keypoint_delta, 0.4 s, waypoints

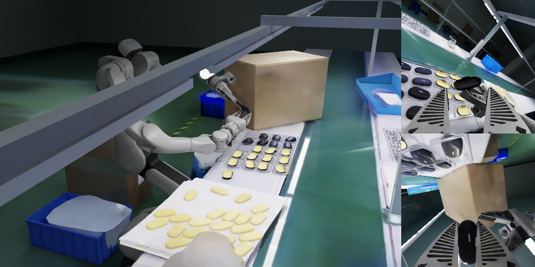R 232 621 1993, 45 -12 89, -89 -18 42, 38. L 198 577 2047, 50 30 -82, -54 -63 -56, 88. Camera 803, 0 34 94, 100 0 0

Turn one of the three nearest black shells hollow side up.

R500498500492471498509523498 L500500500497497498502503503
